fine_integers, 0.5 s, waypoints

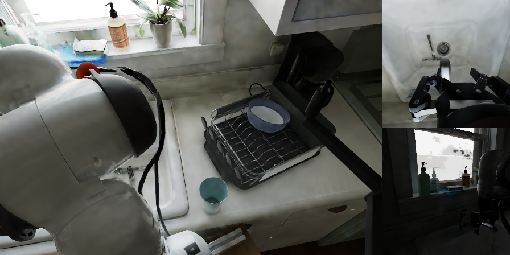R 531 119 134, 1 2 -100, 29 96 2, 88. Camera -81 -51 835, 57 -25 -78, -40 -92 0
53072,11937,13414,4650,30958,301,8805

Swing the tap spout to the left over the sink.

58264,18634,13068,11222,29379,-11,8806
